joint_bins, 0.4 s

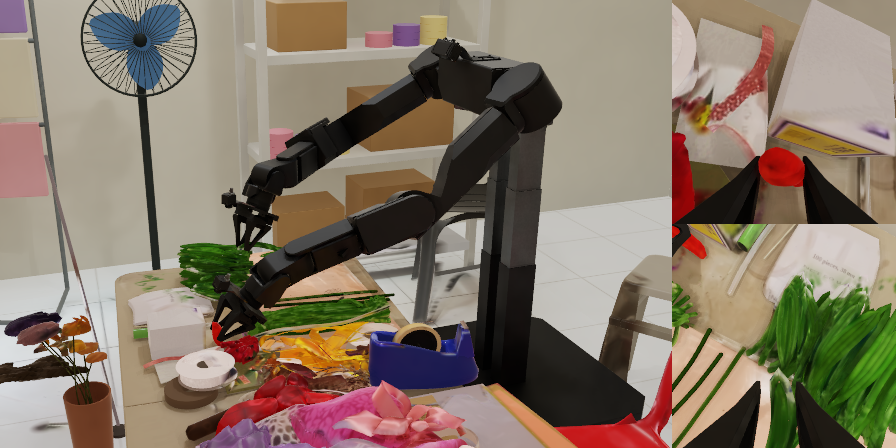R joints -57 13 68 -67 -57 -23 60, 595 -26 132, 43 21 -88, 43 -90 -1, 27. L joints 52 -4 -21 21 38 9 -24, 709 204 38, 72 -4 -69, 19 -95 25, 32. Camera 985 1688 821, -32 -88 -34, -94 34 0

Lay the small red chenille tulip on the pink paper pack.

144 133 126 95 145 99 149 10 128 129 128 129 128 129 128 55
